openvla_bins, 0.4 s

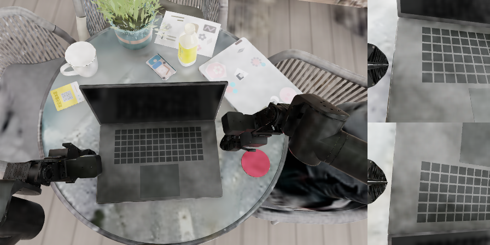R 125 68 871, -47 38 80, -14 -92 36, 0. L -270 99 846, 23 -4 97, 7 100 2, 0. Camera 855, 4 -37 -93

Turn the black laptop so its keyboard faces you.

150 110 81 128 128 128 80 110 108 78 127 129 128 80
